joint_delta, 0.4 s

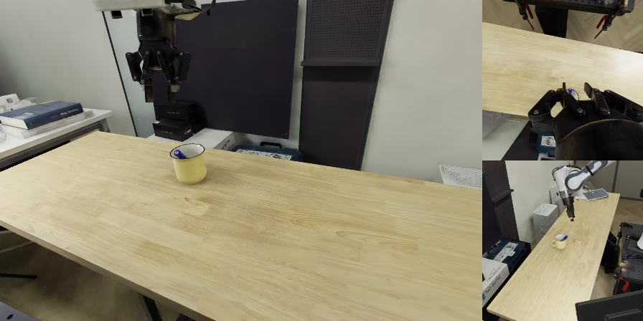R joints 1 18 1 -112 -1 114 -3, 535 20 256, -28 0 -96, -9 100 2, 51. Camera 87 -340 391, 81 33 -48, 34 -94 -7

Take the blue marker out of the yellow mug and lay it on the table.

R514683497710486414516501
